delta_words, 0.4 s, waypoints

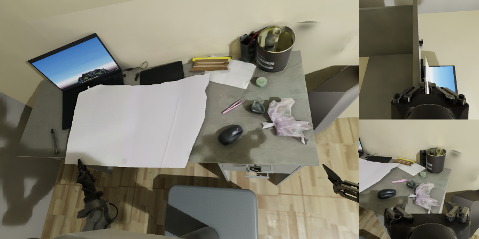R 248 616 120, -26 58 77, 95 1 32, 89. L -688 836 214, -49 -3 87, 5 -100 0, 9. Camera 850, -24 89 39, 97 26 0

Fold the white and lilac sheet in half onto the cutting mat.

L right 8 up 61 away 1 tipaway 1 tipleft 17 close 9
